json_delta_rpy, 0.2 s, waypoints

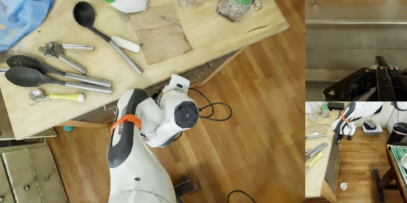R 675 -238 -139, 39 2 -92, -7 100 -1, 0. Camera 533 -155 622, 15 -5 -99, -32 -95 0

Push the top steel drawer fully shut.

{"arm": {"position": {"x": 12.0, "y": 5.4, "z": 0.3}, "rotation": {"roll": 0.3, "pitch": 1.2, "yaw": 0.3}}}
